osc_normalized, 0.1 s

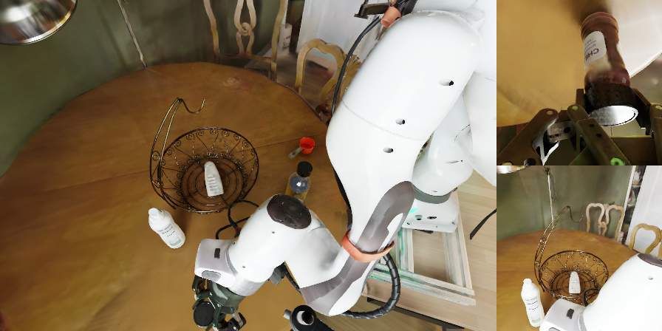R 460 478 109, 33 49 -80, -83 56 0, 49. Camera 363 465 732, 16 -52 -84, -95 -30 0

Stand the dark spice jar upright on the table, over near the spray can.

[-0.003, 0.001, 0.003, 0.000, 0.000, 0.000, 0.80]
